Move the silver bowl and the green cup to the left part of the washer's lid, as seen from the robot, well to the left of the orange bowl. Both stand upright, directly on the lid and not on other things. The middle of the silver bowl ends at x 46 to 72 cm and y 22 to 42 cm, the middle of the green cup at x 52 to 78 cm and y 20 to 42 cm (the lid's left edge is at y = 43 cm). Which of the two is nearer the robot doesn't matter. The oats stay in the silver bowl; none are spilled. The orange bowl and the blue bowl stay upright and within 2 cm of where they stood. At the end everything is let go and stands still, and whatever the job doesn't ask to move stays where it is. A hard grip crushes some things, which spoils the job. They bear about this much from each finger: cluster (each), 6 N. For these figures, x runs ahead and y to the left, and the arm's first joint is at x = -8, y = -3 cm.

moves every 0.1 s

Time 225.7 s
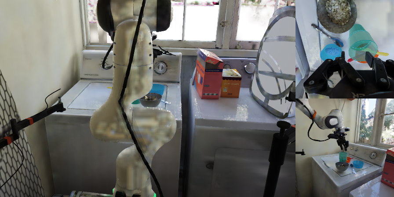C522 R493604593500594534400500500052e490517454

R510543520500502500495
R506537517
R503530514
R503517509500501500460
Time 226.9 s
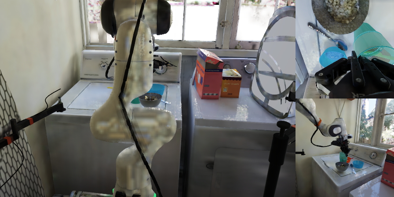C522 R496617599501594534400500501005e491520464

R491483497
R488469496
R485459494
R488466492
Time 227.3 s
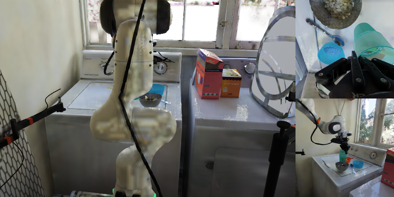C522 R493610600500593536400500500005e491519462

R493477492
R497490492
R499498493497501499495
R499500494497501499495
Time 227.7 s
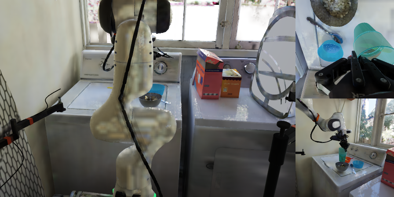C522 R492606599500593536400500500005e490518460

R499500495
R498499497
R499498498
R500498499
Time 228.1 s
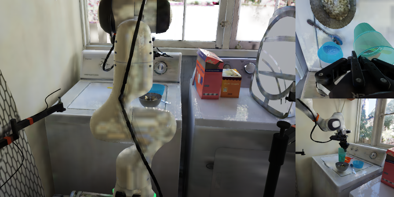C522 R491606598500594534400500501005e490518460

R501499499
R502499499
hold
hold
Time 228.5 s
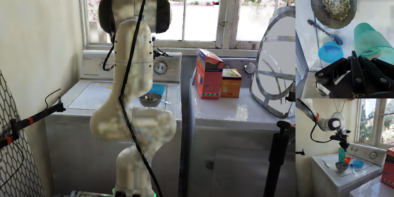C522 R492605598501594534400500501005e490518460

hold
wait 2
R487501496500499500495
R475501493500498500495
R463501491500496500495
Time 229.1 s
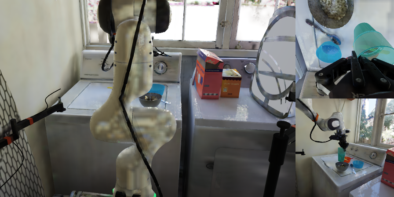C522 R488605598500594534400501500005e490518460

R455501491500495501495
R453501493500493501495
R454501497500493500495
R455502502500492500495
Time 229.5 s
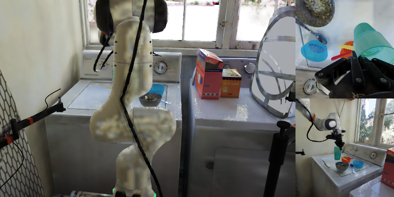C522 R473605597498594534400500493005e487518459

R456502508500492500495
R456502515500492500495
R457503523500492500495
R457505529500492501495
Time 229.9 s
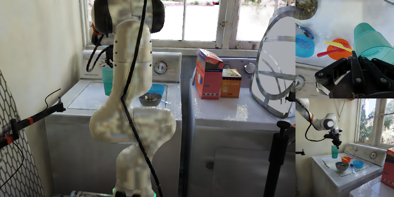C522 R460604598495594534401501484005e485519461

R458506533500491501495
R459507537500491501495
R460506539499491500495
R461506542499491500495
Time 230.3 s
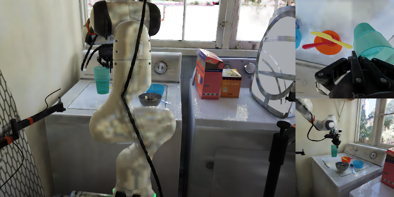C522 R449604606493594533402501478005e483523470

R461506543500491500495
R462507545500492501495
R463508546500493501495
R465513547499495501495
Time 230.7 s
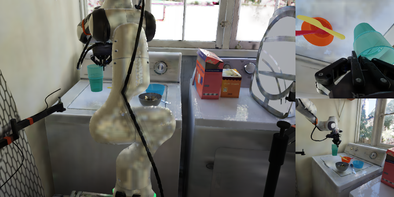C522 R439604615492594533404501473005e479530480

R466517547500496501495
R471527541500497501495
R477536535
R486537525
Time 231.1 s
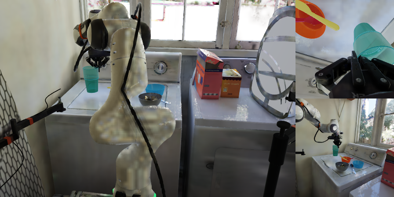C522 R431610624491594532405501470005e476538489

R492533518
R496522514
R497512512
R497506511
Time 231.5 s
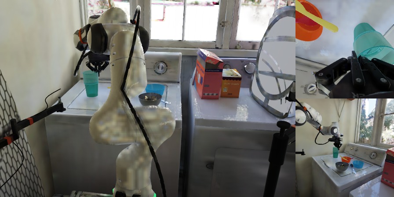C522 R431616625491595531405501470005e475542492

R497505510
R497505508502500502540
R498505506501500501540
R499503503500500501540
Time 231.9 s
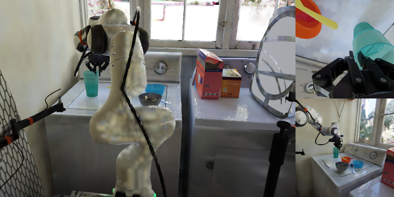C522 R430617628490594533405501470022e475543493

R500501501500500501531
R501489496500500501522
R503478492499500501512
R504462485
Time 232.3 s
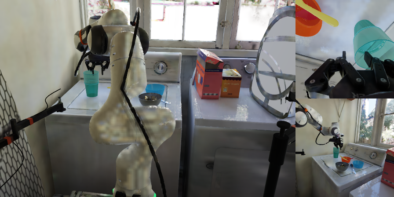C522 R430614629490593534405501470049e475543493

R506450476
R506459475
R505473476497500500500
R503489479496500500500
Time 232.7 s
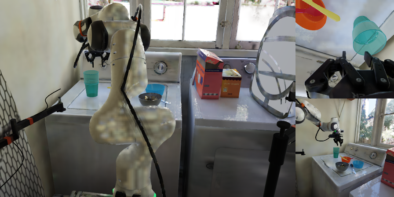C522 R431602627490593536405501470049e476539490

R503501481496499500500
R503504482495499500500
R502503483495499500500
R502500485496499500500
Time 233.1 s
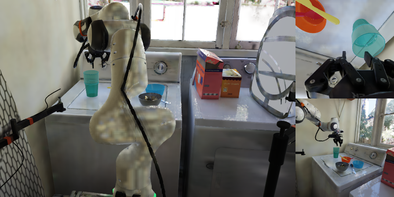C522 R431604625490594534404500470049e476539489

R502497488
R501497492
R501498496
hold
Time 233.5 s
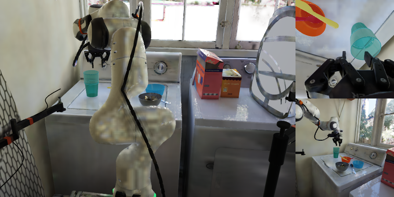C522 R431602622490594532404500470049e476537487

R500502502
R500502503
R499501503
R499500503
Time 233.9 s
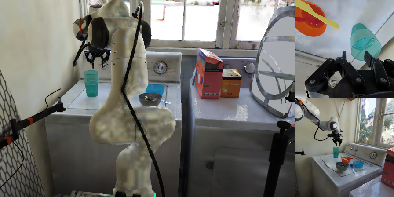C522 R432603622490594532405500470049e477537487

R499500503
R499500503
R499500503
R499500503
R499500503
R499500503
R499500503
R499500503
R499500503
R499500503
R499501503
R499501502
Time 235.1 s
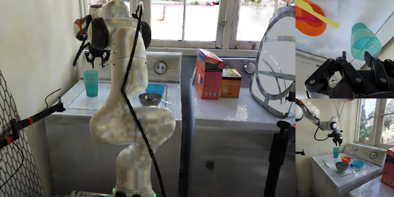C522 R432603623490594532405500469049e476537488

hold
hold
hold
hold
R516502498499502500500e505497498
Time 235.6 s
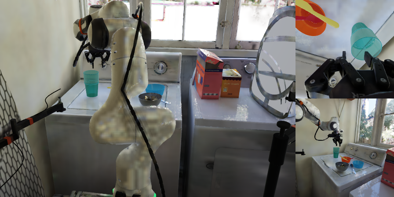C522 R432603623490594532405500470049e477537488

R559510492494506500500e518490492
R618520477487512502500e536480483
R607518475488510501500e533480482
R642521449483514503500e542470468
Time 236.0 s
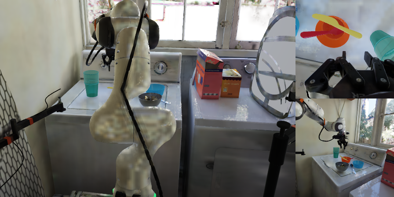C522 R459608622490596525402495479049e485536487

R595512450487510502500e528473469
R620516423483514506500e533466456
R581510434488510505500e521471461
R604514410485514509500e526467450
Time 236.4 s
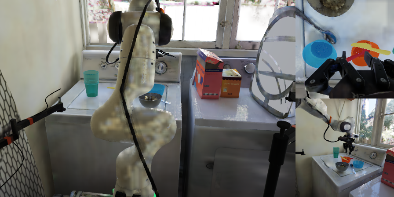C522 R492614609486598514401487493049e495530481

R571509427489510506500e516474459
R581510409488513510500e517472451
R574509405489514512500e514473449
R559507413491513511500e509476453
